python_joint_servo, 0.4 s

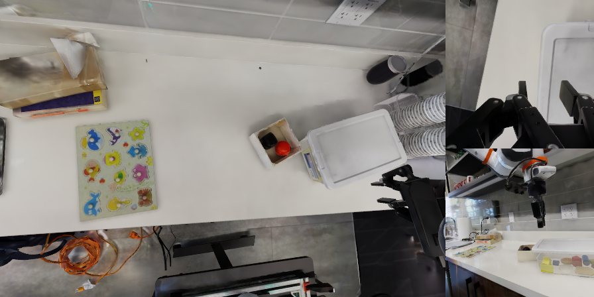R joints 7 -13 -42 -128 -11 120 46, 408 -303 231, 2 -2 -100, 97 26 2, 40. Camera 454 200 700, 16 -17 -97, -4 -99 17
arm.servo_j([0.122, -0.232, -0.738, -2.236, -0.199, 2.101, 0.810])
arm.gripper.move(0.040)

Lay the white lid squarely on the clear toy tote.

arm.servo_j([0.123, -0.236, -0.738, -2.237, -0.197, 2.069, 0.810])
